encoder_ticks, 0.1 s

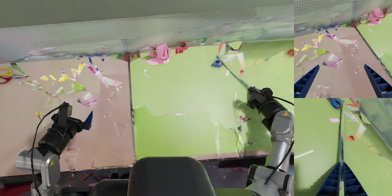R joints -15 -46 -15 -55 96 -45 -13, 482 -520 22, 75 12 -64, 56 -64 53, 6. L joints 21 28 28 -141 -122 -65 -76, 341 317 172, 79 -21 -58, -25 -97 1, 101. Camera 152 0 1023, 28 2 -96, 0 -100 -2
1873,1520,1874,1418,3144,1537,1897,6,2291,2365,2368,438,656,1303,1181,101

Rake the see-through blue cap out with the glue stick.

1887,1518,1861,1419,3102,1487,1820,0,2291,2365,2368,438,656,1303,1181,101
